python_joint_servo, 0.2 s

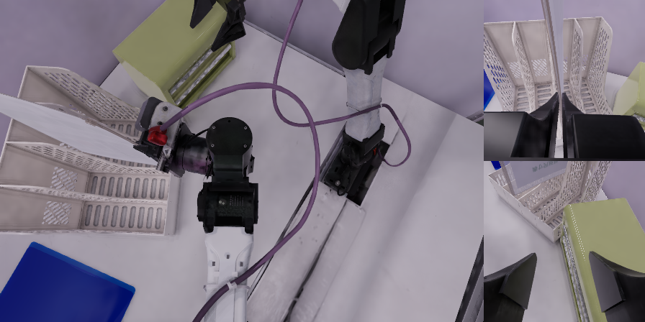R joints -18 119 117 -83 -74 -91, 439 -280 263, 31 91 -27, 95 -29 11, 68. L joints -59 107 85 16 -77 -7, 380 -3 303, 95 31 -2, 31 -95 2, 4. Camera 150 21 736, 14 -21 -97, -85 -53 -1
right.servo_j([-0.307, 2.076, 2.048, -1.447, -1.296, -1.585])
right.gripper.move(0.068)
left.servo_j([-1.035, 1.871, 1.489, 0.280, -1.352, -0.121])
left.gripper.move(0.004)

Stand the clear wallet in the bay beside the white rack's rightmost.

left.servo_j([-1.009, 1.908, 1.559, 0.321, -1.353, -0.066])
left.gripper.move(0.000)
